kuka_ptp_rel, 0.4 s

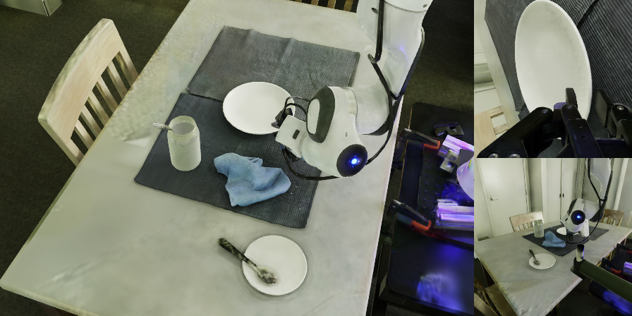R joints 0 28 15 -139 -111 124 70, 516 -2 40, 57 -60 -57, -39 41 -82, 26. Camera 344 826 977, 20 -59 -78, -95 -33 0

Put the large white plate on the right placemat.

PTP_REL {A1 -0.52, A2 0.38, A3 -0.26, A4 0.74, A5 -0.26, A6 0.36, A7 -0.37}
GRIP(25.9)
